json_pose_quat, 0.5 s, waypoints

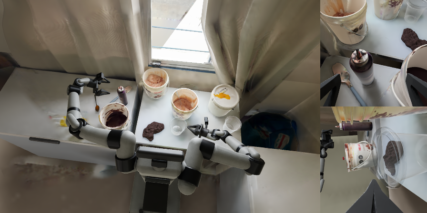R 318 -176 156, 34 90 -27, -10 -25 -96, 0. L 482 391 292, 19 -79 -58, -97 -23 0, 85. Camera -164 -1 1346, 46 3 -89, 11 -99 2
{"right": {"position": [0.318, -0.176, 0.156], "rotation": [0.595, -0.783, 0.146, -0.108], "gripper": 0.000}, "left": {"position": [0.482, 0.391, 0.292], "rotation": [0.284, 0.697, -0.551, 0.360], "gripper": 0.085}}

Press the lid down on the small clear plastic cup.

{"right": {"position": [0.334, -0.134, 0.147], "rotation": [0.532, -0.823, 0.168, -0.106]}, "left": {"gripper": 0.086}}
